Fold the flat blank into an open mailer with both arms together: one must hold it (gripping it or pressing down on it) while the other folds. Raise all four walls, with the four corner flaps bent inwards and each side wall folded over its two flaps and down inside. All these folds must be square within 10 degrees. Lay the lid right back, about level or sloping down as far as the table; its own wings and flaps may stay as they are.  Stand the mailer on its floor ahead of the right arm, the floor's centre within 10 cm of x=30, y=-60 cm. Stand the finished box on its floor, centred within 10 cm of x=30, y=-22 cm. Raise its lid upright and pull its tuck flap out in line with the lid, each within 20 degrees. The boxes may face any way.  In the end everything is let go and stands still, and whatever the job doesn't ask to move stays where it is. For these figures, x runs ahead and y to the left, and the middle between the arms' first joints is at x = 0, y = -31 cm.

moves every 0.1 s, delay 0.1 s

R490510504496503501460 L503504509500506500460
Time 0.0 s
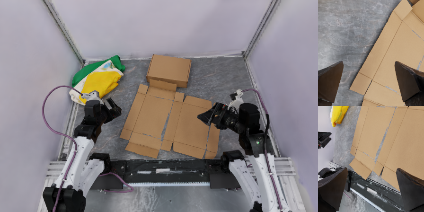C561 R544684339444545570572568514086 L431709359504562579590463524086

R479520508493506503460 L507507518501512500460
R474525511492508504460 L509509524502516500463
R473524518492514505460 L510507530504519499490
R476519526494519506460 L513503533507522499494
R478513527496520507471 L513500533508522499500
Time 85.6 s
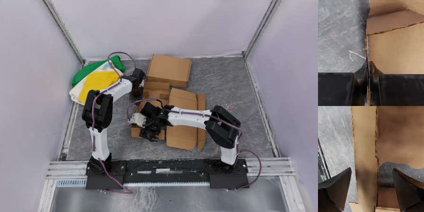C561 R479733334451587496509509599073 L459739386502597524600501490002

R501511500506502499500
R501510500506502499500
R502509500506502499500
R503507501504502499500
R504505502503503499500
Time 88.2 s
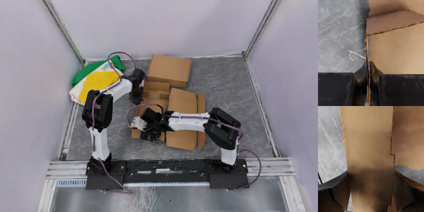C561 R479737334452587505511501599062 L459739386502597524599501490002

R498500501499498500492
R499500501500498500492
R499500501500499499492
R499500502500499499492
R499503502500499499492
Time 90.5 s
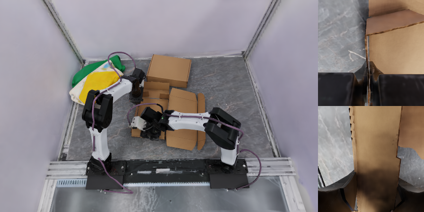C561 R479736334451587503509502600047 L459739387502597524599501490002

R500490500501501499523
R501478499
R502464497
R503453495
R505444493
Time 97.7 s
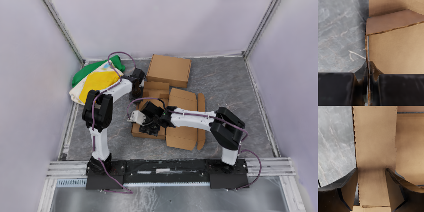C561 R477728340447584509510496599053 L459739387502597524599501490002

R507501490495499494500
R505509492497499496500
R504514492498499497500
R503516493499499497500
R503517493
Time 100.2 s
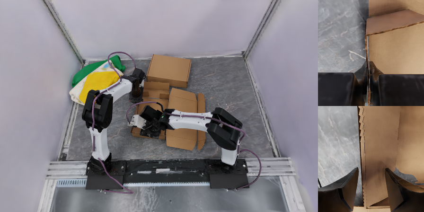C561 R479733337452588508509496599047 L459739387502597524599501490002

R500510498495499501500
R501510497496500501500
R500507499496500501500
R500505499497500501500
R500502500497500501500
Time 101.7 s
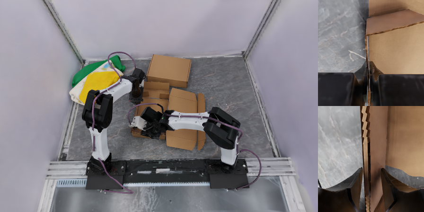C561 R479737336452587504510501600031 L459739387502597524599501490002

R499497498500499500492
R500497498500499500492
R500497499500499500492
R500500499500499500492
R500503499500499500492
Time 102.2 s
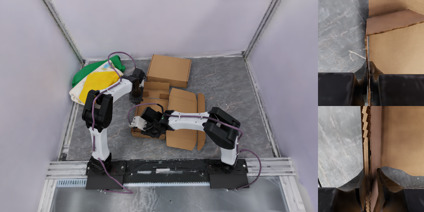C561 R479737335451587504510501600017 L459739387502597524599501490002

R500506499500499500493
R500508500501500500494
R500507501501500500495
R500506502502500500495
R500505503502500499495
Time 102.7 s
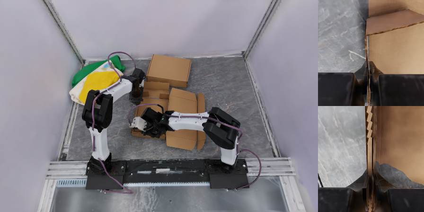C561 R479738334451587502509503600007 L459739387502597524599501490002

R500505503502500499495
R500505503502500499495
R500505503502500499506
R500505503
R500505503
R500505503
R500505502
R500505502
R500505502
R500505502
R500505502
R500505502
R500505502
R500505502
R500505502 L500500500500500500529
R500505502 L500500500500500500529
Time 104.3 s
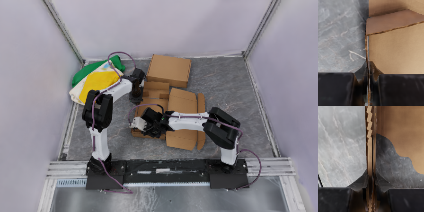C561 R479738334451587502509502600006 L459739387502597524599501490003

R500505502 L500500500500500500525
R502505501
R503505501
R503505500
R503505500
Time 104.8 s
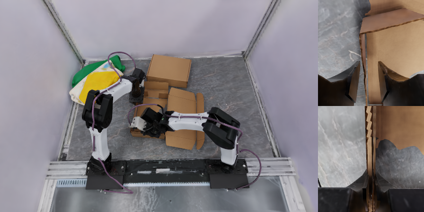C561 R478738335450586503509501600006 L459739387502597524599501490030

R503505500 L500481499
R503504500 L500461498
R503504500 L502454501501505500500
R503504500 L504454503502509499500
R503504500 L506467503504516499500
R503505500 L507481504504523500500
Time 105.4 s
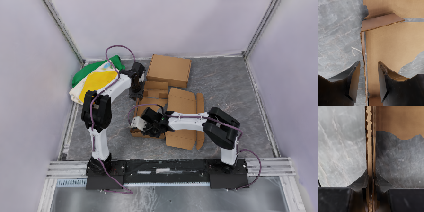C561 R478738335450586503509501600006 L460729390503596527599500488030

R503505500 L510490506505528500500
R503504500 L513492511507530499500
R503504500 L517492517509532498500
R503504500 L519494520510532497500
R503504500 L520496522511533497500
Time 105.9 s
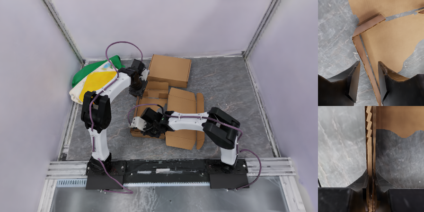C561 R478738335450586503509501600006 L462726392512595529592500461030

R503504500 L521500522510533497500
R503504500 L521503522509533497500
R503504500 L521505523509533497500
R503504500 L521507522509533498500
R503504500 L520507521509533498500
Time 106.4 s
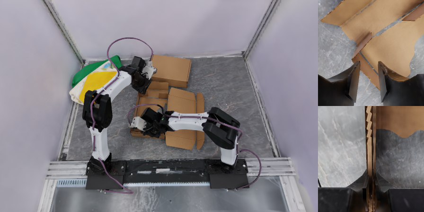C561 R478738335450586503509501600006 L468724399526591532574503433030

R503504500 L520507521509533497500
R503505500 L520506521509533497500
R503504500 L520506521509533497500
R503504500 L519506521509533497500
R503504500 L517507520508533497500
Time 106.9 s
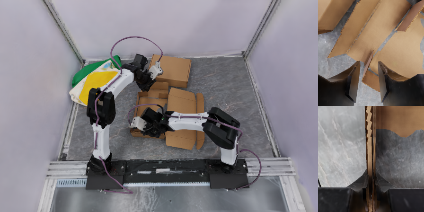C561 R478738335450586503509501600006 L474724407539587529546509412030

R503504500 L515508517507533497500
R503504500 L509510510504524498500
R503504500 L508510506502523498500
R503504500 L507510504501521498500
R503504500 L508509506502521498500
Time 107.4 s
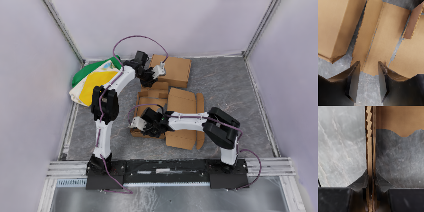C561 R478738335450586503509501600006 L479724414549584524519517403030

R503504500 L505511503500516498500
R503504500 L503512500499514499500
R503504500 L504511501499514498500
R503504500 L505510503500515498500
R503504500 L505511503500516498500
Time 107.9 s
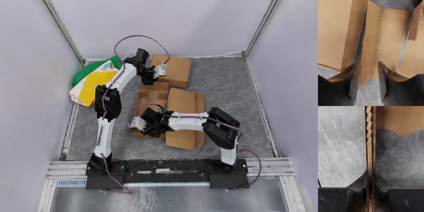C561 R478738335450586503509501600006 L482724417554582520503522402030

R503504500 L503512501499514498500
R503504500 L501512497498510498500
R503504500 L500512495497507499500
R503504500 L499510495497505499500
R503504500 L499510495496504499500
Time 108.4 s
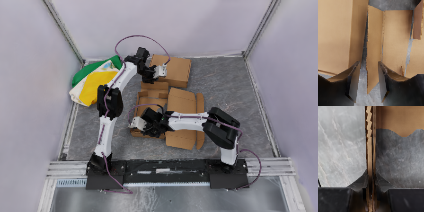C561 R478738335450586503509501600006 L483724419556581516493524403030

R503504500 L499510496496503498500
R503504500 L499509497497502498500
R503504500 L499508497497501499500
R503504500 L500505498
R503504500 L501504497
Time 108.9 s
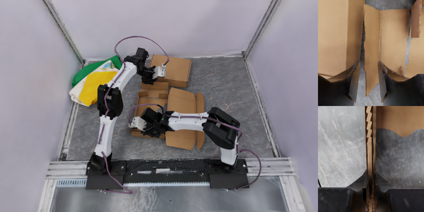C561 R478738335450586503509501600006 L483726418557581513491522403030

R503504500 L501503498
R503504500
R503504500
R503504500
R503504500 L501508501
R503504500 L502516502
R503504500 L503523503
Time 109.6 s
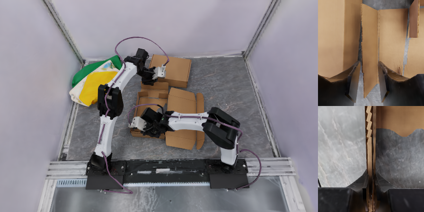C561 R478738335450586503509501600006 L483727418557581512490521403030

R503504500 L504527503
R503504500 L504526504
R503504500 L504518504
R503504500 L504513504
R503504500 L504511504
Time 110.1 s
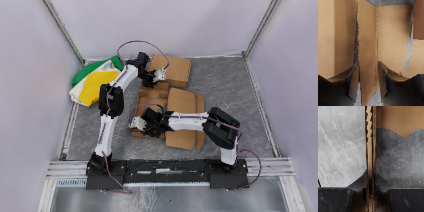C561 R478738335450586503509501600006 L483734418557581511490520402030

R503504500 L504513503
R503504500 L504515502
R503504500 L503516501
R503504500 L503515501
R503504500 L503511501
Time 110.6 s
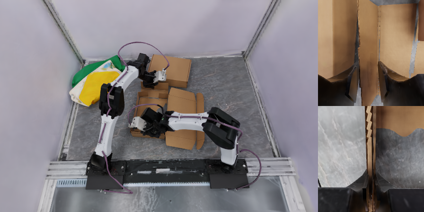C561 R478738335450586503509501600006 L483737419557581511490521403030

R503504500 L503508501
R503504500 L502506501
R503504500 L502506500
R503504500 L502506500
R503504500 L502506499
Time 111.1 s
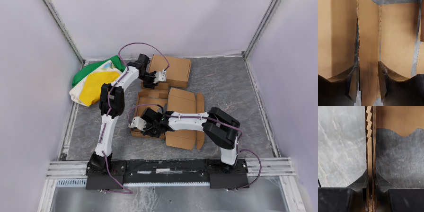C561 R478738335450586503509501600006 L484739419558581512490521403030

R503504500 L501504500
R503504500
R503504500
R503504500
R503504500
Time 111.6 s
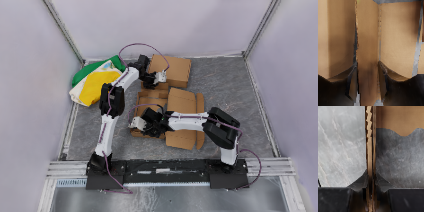C561 R478738335450586503509501600006 L484740420558581512491521403030

R503504500
R503504500
R503504500 L498499497500500500470
R503504500 L497498495501500500470
R503504500 L496497492501500500481
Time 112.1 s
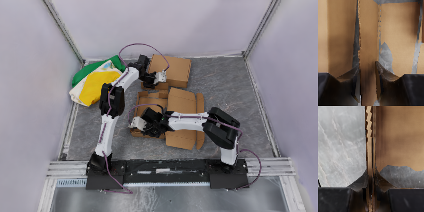C561 R478738336450586505509500600006 L484741419558581511491520402010

R505504496498500498500 L495491496503499500500
R505503495497499498500 L494489493
R504503495497499498500 L493488490
R505503496498500498500 L492487488
R505503496 L491487486
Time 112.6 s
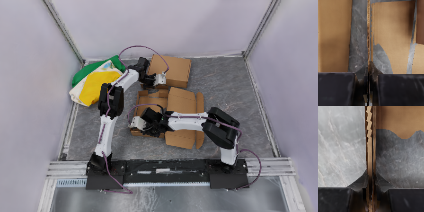C561 R478738336449586506510499600006 L484742418559580514492523403001

R505503496 L491475482503499501500
R505503496 L490463477507499501500
R505503497 L490455469509499501500
R506503499 L494448465510499499500
R506503502 L498454462509500498500
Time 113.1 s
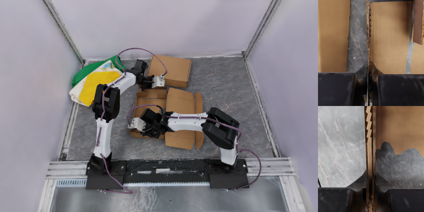C561 R477738334449586503508501600007 L481737414558579523493532406001

R506503502 L500468463506501499500
R506502502 L500480469504501499500
R506502502 L500488475503501500500
R506502501 L501491478
R506502501 L501492478501501500500
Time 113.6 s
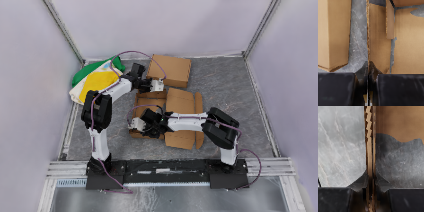C561 R477738334449586503507501600006 L480727405558575531493542409001

R506502501 L501493479
R506502501 L501494479501500500500
R505502501 L501494479
R505502501 L501494479500501500500
R505502501 L501495482
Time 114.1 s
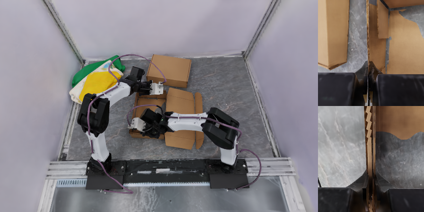C561 R477738334449586503507501600006 L479726401558574533493545411001

R504502502 L501496486
R504502502 L501496488
R504502502 L501496489
R504502501 L502496489
R504502502 L501496489
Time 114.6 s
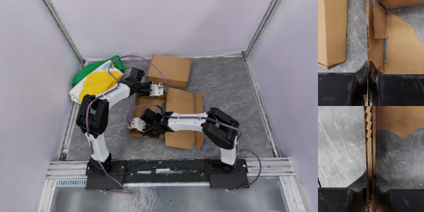C561 R477738334449586503507501600006 L479726400558574533493546411001

R504502502 L501496490
R504502501 L502496492
R504502501 L501497496
R504502501 L501497498
R504502501 L500497498
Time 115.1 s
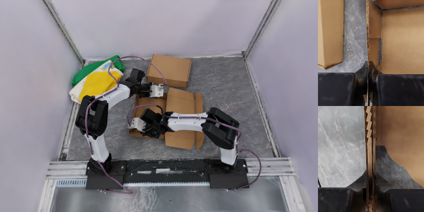C561 R477738334449586503508501600006 L480726398558575532493544411001

R504502501 L500497499
R504502501 L500497499
R504502501 L500498499
R504502501
R504502501
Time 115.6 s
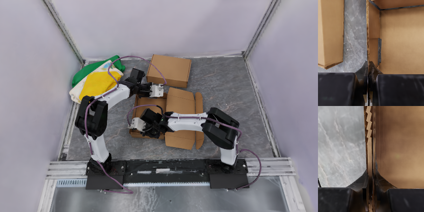C561 R477738334449586503508501600006 L480725397558575532492544411001

R504502501
R504501501
R504501501
R504502501 L501500500500500499540
R504502501 L501500500500500500540
R504501501 L501499501501500499540
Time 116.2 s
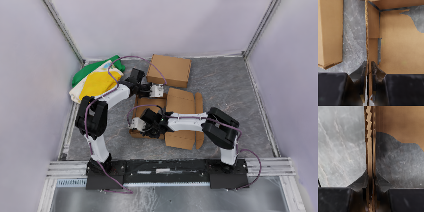C561 R477738334449586503508501600006 L480726396558575531492543410022

R504502501 L500496507503499499536
R504502501 L499495510504498499532
R504502501 L499494510504498499519
R504501501 L499495509504499499500
R504501501 L499495508504499499500
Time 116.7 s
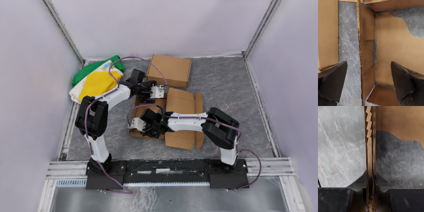C561 R477738334449586503508501600006 L480726395558576529492542409073

R504502501 L500496506
R504502501 L499498504
R504501501 L498484497496500501500
R504501501 L497470492491500502500
R504502501 L498463499486498501500
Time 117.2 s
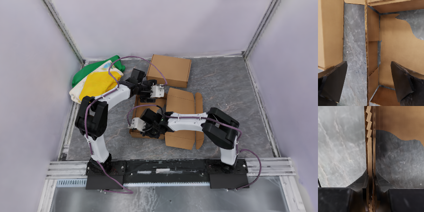C561 R477738334449586503508501600006 L481724396559575531492543410073

R504502501 L500462507483496500500
R504502501 L500479514479494500500
R504502501 L497505515474493501500
R504501501 L495528511471494503500
R504502501 L493535499474496504500
